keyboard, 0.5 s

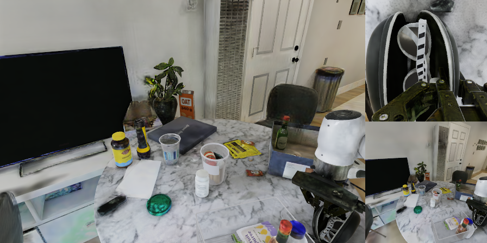R 418 563 431, 5 100 -8, -58 9 81, 16. Camera 592, -2 44 90, 100 3 0

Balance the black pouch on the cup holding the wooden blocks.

> a2 r67 w10 x16
